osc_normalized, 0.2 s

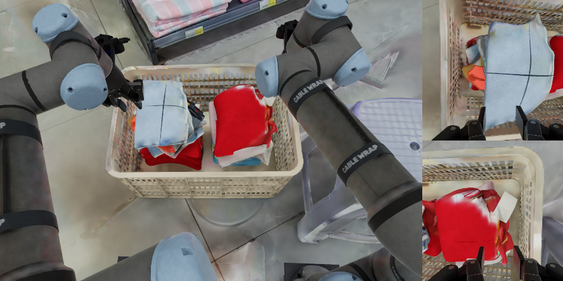R 556 -132 412, -1 14 -99, 5 -99 -14, 42. L 456 278 461, 2 -20 -98, 10 -97 20, 42. Camera 56 42 1164, 40 2 -92, 3 -100 -1

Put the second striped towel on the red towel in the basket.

[0.000, 0.000, 0.000, 0.000, 0.000, 0.000, 0.04, 0.002, -0.006, 0.000, 0.000, 0.000, 0.000, 0.04]
